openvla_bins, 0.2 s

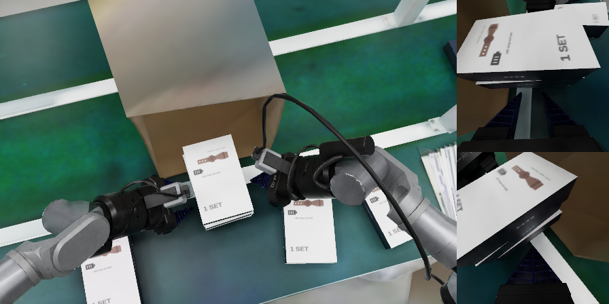R 59 66 977, -70 8 71, 30 -87 39, 0. L -93 106 963, 66 -10 75, 31 94 -15, 45. Camera 984, 0 -30 -95

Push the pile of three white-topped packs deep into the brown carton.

134 146 112 118 147 145 0 122 125 125 129 130 102 0
